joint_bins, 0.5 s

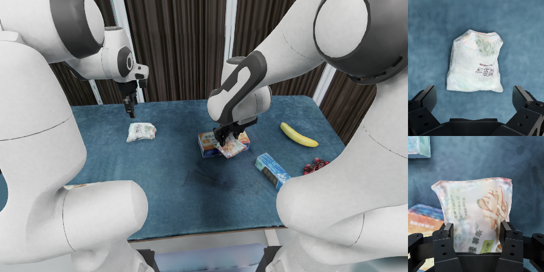R joints -15 4 36 -147 -4 150 131, 421 -86 104, 0 1 -100, -47 88 0, 46. L joints 15 17 -10 -120 4 137 42, 580 298 135, 0 0 -100, -100 -8 0, 85. Camera -205 21 749, 71 -1 -70, -2 -100 0

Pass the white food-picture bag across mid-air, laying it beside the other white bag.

126 128 130 128 128 128 128 139 128 128 128 128 128 128 128 255
